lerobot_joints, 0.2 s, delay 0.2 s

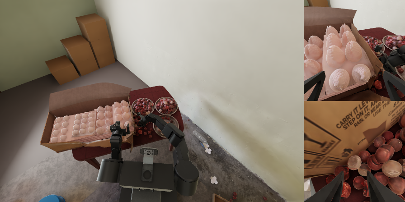R joints -56 1 67 -48 -70 28 55, 494 138 66, -8 66 -75, 88 -31 -36, 40. L joints 7 -8 7 142 9 3 -80, 364 247 284, 93 2 -36, 3 -100 1, 99. Camera -110 -20 1204, 63 4 -78, 7 -100 1
{"right_j1.pos": -55.9, "right_j2.pos": 0.6, "right_j3.pos": 66.9, "right_j4.pos": -47.8, "right_j5.pos": -70.2, "right_j6.pos": 28.5, "right_j7.pos": 55.4, "right_grip.pos": 40, "left_j1.pos": 6.6, "left_j2.pos": -8.3, "left_j3.pos": 6.9, "left_j4.pos": 141.8, "left_j5.pos": 9.4, "left_j6.pos": 3.3, "left_j7.pos": -79.8, "left_grip.pos": 99}

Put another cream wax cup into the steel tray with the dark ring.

{"right_j1.pos": -55.8, "right_j2.pos": -1.3, "right_j3.pos": 66.2, "right_j4.pos": -47.1, "right_j5.pos": -70.8, "right_j6.pos": 27.2, "right_j7.pos": 55.0, "right_grip.pos": 41, "left_j1.pos": 6.6, "left_j2.pos": -8.3, "left_j3.pos": 6.9, "left_j4.pos": 141.8, "left_j5.pos": 9.4, "left_j6.pos": 3.3, "left_j7.pos": -79.8, "left_grip.pos": 99}
